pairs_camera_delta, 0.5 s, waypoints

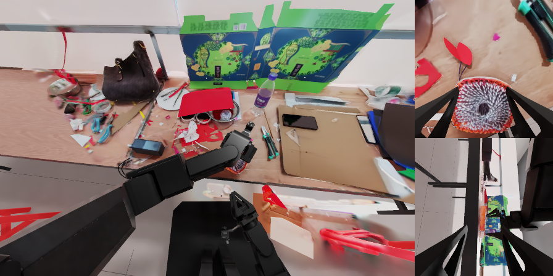R 100 222 505, -46 -77 45, -2 -50 -87, 61. L 134 53 581, 20 24 95, 82 48 -30, 84. Base. Camera 566, -2 -50 -86

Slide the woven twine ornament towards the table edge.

R: rotation rx=+0.0 ry=+0.0 rz=-0.1 grip=-1 | L: position x=-6 y=-10 z=+3 rotation rx=-1.1 ry=-3.0 rz=-3.7 grip=+1 | base forward=+0 left=+0 turn_left=+0.0
